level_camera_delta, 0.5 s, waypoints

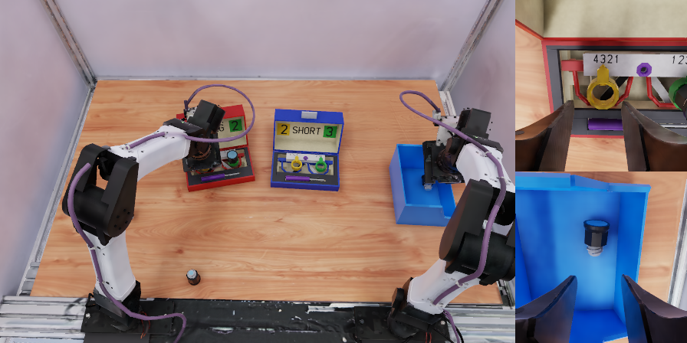R 436 861 510, 11 88 46, 99 -10 -5, 44. L -164 892 576, -11 87 47, 99 3 17, 45. Camera 942, -2 85 53, 100 2 0

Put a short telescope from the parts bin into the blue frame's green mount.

R500500500500500500501 L502470501504499498501
